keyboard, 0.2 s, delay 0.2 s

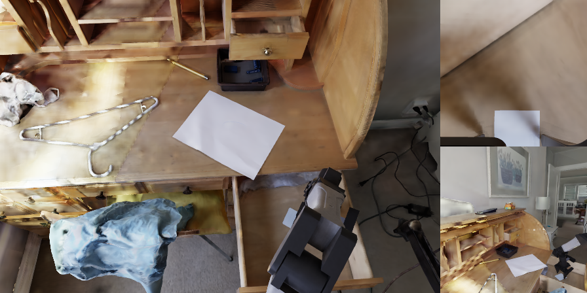R 255 882 226, 24 96 -13, -51 1 -86, 74. Camera 912, 0 87 49, 100 0 0

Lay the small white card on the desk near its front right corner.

-
